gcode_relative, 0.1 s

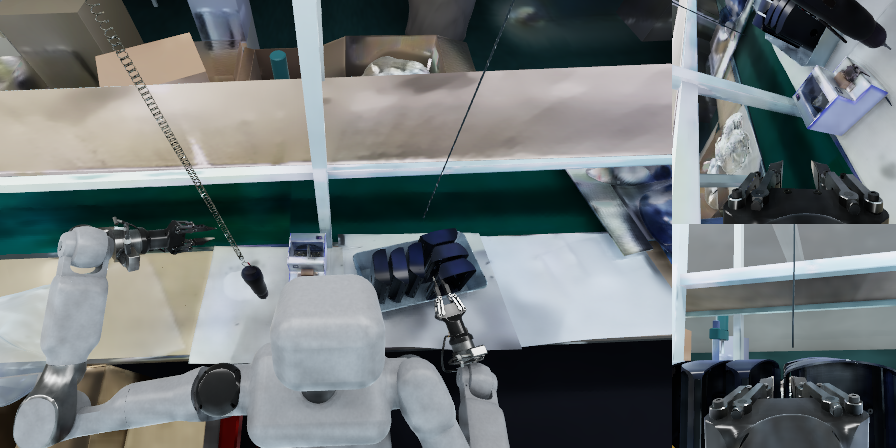R 303 -355 186, 96 22 15, 23 -97 1, 19. L 412 309 335, 41 -72 -57, -52 32 -79, 31. Camera -91 -48 1183, 52 0 -85, -4 -100 -2

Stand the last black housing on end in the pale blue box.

T1 G91 G1 X-13.1 Y-2.5 Z-0.5
T2 G91 G1 X0.0 Y0.0 Z0.0 A0.0 B0.0 C0.0 S29.6
